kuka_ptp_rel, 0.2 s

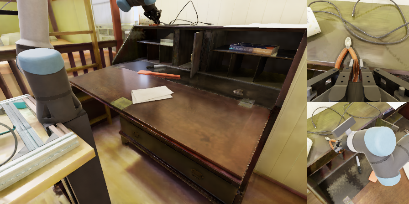R joints -181 -76 100 -159 -83 -7, 709 149 269, 70 10 -71, 14 -99 0, 9. Camera -102 -600 272, 63 61 -48, 69 -72 -1

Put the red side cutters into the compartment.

PTP_REL {A1 -0.32, A2 -1.26, A3 0.30, A4 0.98, A5 0.24, A6 -0.27}
GRIP(0.0)
